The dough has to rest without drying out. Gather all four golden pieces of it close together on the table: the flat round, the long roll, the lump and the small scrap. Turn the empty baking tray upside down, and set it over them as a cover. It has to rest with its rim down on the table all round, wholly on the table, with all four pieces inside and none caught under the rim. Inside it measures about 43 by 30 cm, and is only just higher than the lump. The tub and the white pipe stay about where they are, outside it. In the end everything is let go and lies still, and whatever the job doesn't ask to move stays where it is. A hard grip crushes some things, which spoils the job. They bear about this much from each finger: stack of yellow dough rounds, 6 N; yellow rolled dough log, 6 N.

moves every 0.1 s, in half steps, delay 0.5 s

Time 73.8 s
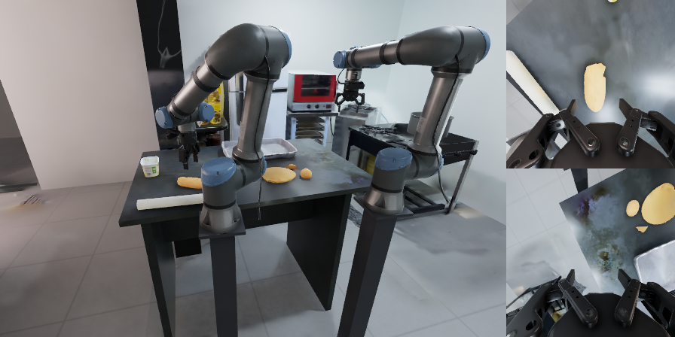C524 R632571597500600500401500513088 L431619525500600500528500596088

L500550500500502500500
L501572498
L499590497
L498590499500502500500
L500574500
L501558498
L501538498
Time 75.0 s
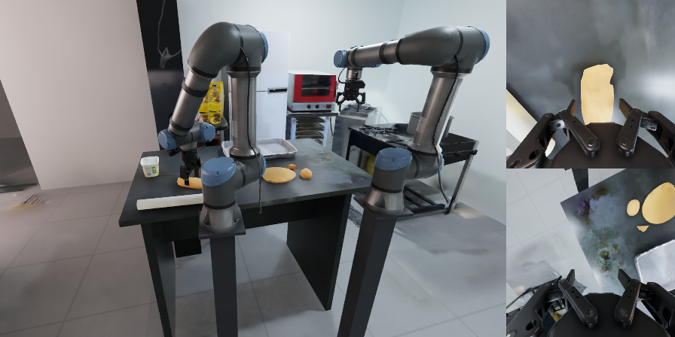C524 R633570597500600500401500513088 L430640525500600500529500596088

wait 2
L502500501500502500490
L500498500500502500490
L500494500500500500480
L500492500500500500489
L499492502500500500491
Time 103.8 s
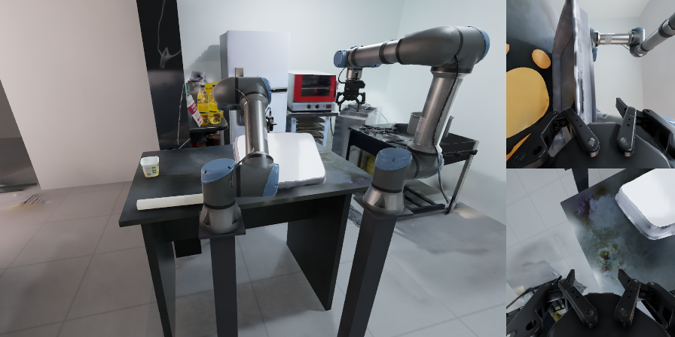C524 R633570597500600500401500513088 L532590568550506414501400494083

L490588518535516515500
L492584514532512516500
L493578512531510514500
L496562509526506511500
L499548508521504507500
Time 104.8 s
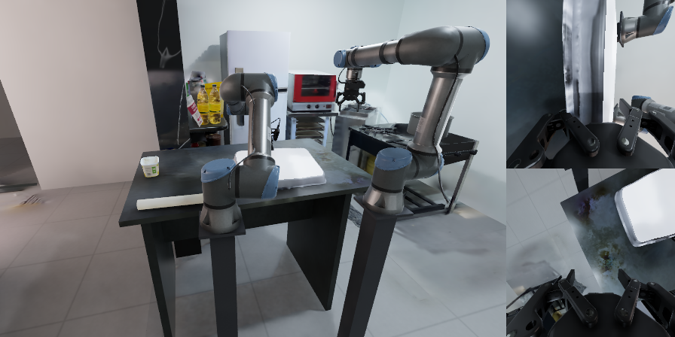C524 R633570597500600500401500513088 L528626575523556420515417446088

hold
hold
L501496503
L501496503
hold
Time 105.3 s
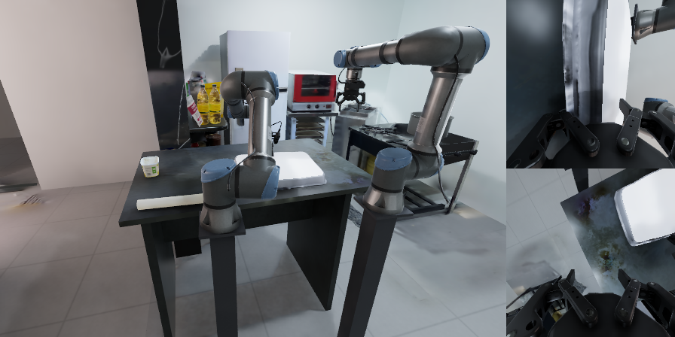C524 R633570597500600500401500513088 L528633575521563425517422439088

hold
L498502510510500502500
L496506520517500505500
L492508529521500507500
L490508533519500506500
L490504533512500503500
L490502533
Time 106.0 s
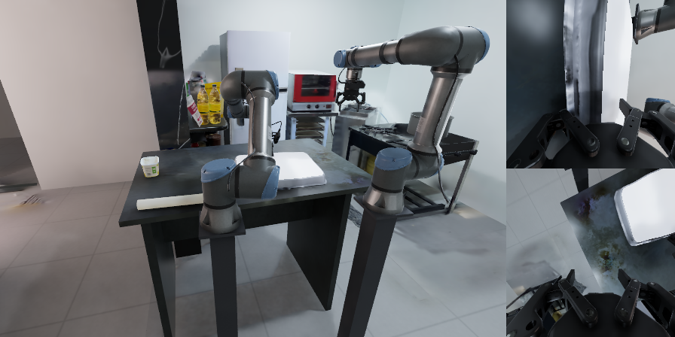C524 R633570597500600500401500513088 L528633576521564426517423438088

L490496533
L489496530
L486468537
L483444545
L454418534505500502500
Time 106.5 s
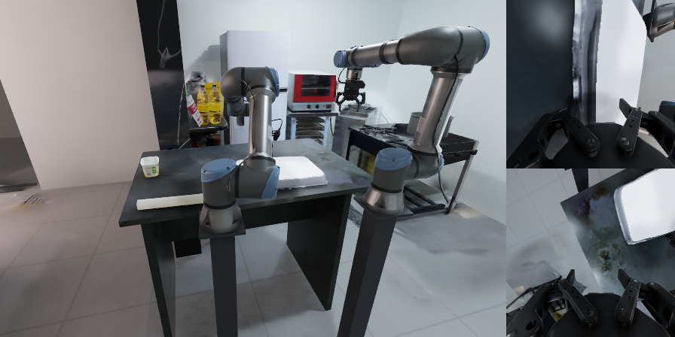C524 R633570597500600500401500513088 L526634582518574435519433428088

L429410517514500504500
L400404493519500506500
L391402485524500506500
L384406475524500506500
L383404477525500507500
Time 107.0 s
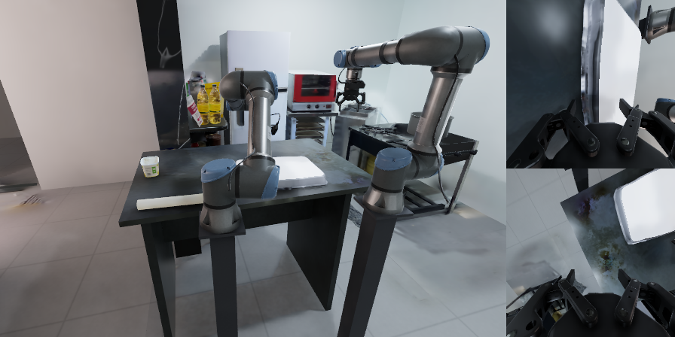C524 R633570597500600500401500513088 L523626591518574436520433428088

L384406475525500507500
L383406477525500507500
L394416477522500505500
L405424482519500506500
L434448486514500504500
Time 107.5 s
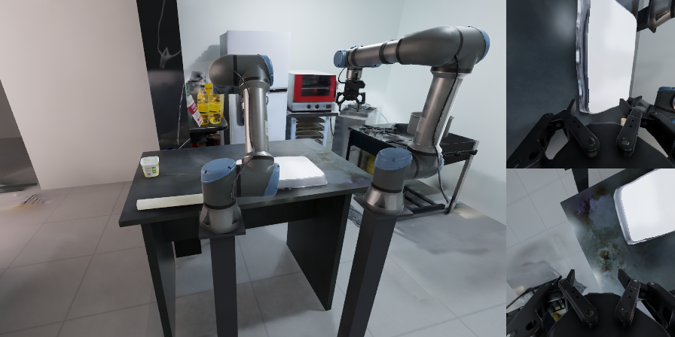C524 R633570597500600500401500513088 L501605589514584448522446419088

L454464491510500502500
L480488496
L490496498
hold
hold
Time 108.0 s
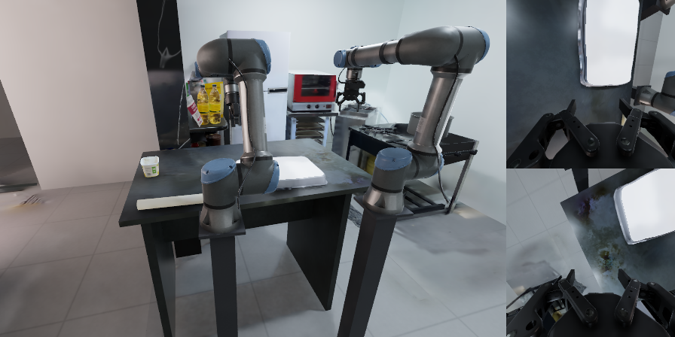C524 R633570597500600500401500513088 L478585585510593464524463410088

hold
hold
hold
hold
hold
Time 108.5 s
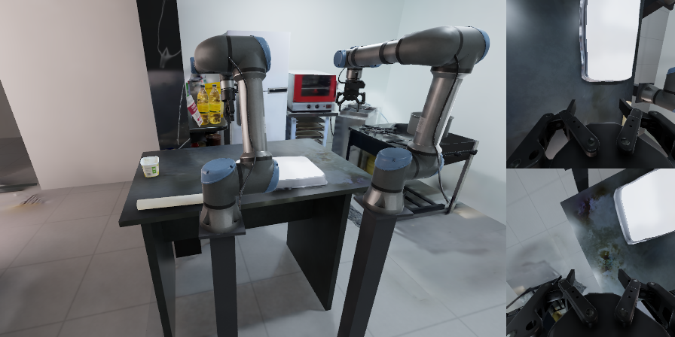C524 R633570597500600500401500513088 L474582584510594467525466409088

hold
hold
hold
hold
hold
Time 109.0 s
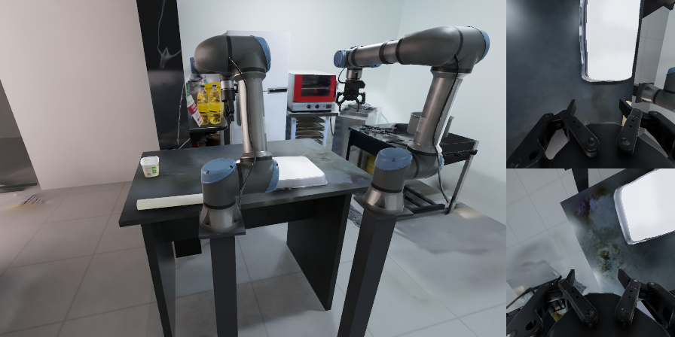C524 R633570597500600500401500513088 L474582584510594467525466409088

done
